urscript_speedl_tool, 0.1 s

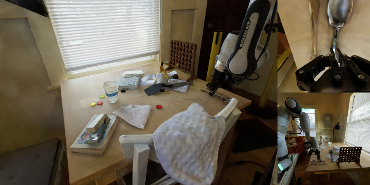R 395 425 745, -5 96 26, -88 8 -47, 12. Camera 441, -3 47 88, 100 6 0

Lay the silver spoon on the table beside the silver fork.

speedl(in_tool([0.000, 0.000, 0.000, 0.02, 0.01, -0.02]), a=5)
rq_move(245)
